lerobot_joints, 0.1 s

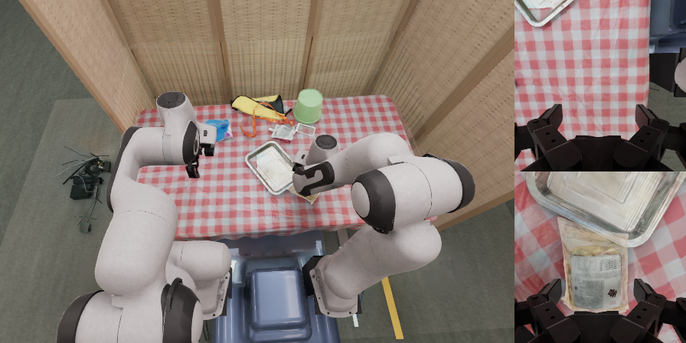R joints 42 -3 -32 -163 -4 160 -94, 359 -181 70, 1 1 -100, 88 -47 0, 85. L joints 0 -41 0 -153 0 112 46, 329 250 310, 0 1 -100, -100 1 0, 85. Camera -134 43 1132, 46 0 -89, -2 -100 -1
{"right_j1.pos": 41.8, "right_j2.pos": -3.4, "right_j3.pos": -32.3, "right_j4.pos": -162.8, "right_j5.pos": -4.3, "right_j6.pos": 160.4, "right_j7.pos": -93.7, "right_grip.pos": 100, "left_j1.pos": 0.4, "left_j2.pos": -41.5, "left_j3.pos": -0.4, "left_j4.pos": -153.0, "left_j5.pos": 0.0, "left_j6.pos": 111.8, "left_j7.pos": 45.7, "left_grip.pos": 100}

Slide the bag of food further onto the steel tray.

{"right_j1.pos": 43.3, "right_j2.pos": 2.6, "right_j3.pos": -31.6, "right_j4.pos": -163.0, "right_j5.pos": 4.7, "right_j6.pos": 165.4, "right_j7.pos": -100.6, "right_grip.pos": 100, "left_j1.pos": 0.4, "left_j2.pos": -41.5, "left_j3.pos": -0.4, "left_j4.pos": -153.0, "left_j5.pos": 0.0, "left_j6.pos": 111.8, "left_j7.pos": 45.7, "left_grip.pos": 100}
